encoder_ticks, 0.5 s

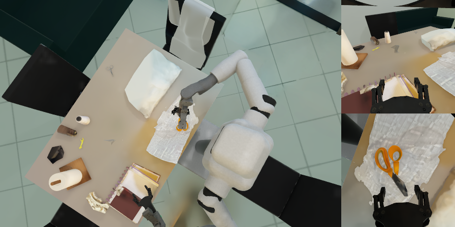R joints 55 45 -80 -113 -11 35 70, 303 -71 77, -2 23 -97, 87 49 10, 72. L joints 54 21 -50 -107 -37 -4 -58, 263 433 169, 89 -38 -26, -40 -92 -3, 72. Camera 266 107 1356, 7 -11 -99, -85 -53 0
2676,2555,1142,767,1926,2445,2845,72,2663,2291,1482,834,1628,2004,1387,72

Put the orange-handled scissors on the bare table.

2779,2492,1021,795,1947,2419,2854,72,2663,2291,1482,834,1628,2004,1387,72
